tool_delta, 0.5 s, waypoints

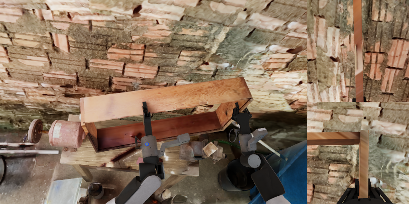R 513 843 481, -18 -30 94, 98 -3 17, 14. L 66 777 412, -12 2 99, 7 100 -1, 12. Camera 1179, 11 87 48, 99 -13 0

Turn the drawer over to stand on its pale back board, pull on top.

R680443563512501466486 L440451498503500464488
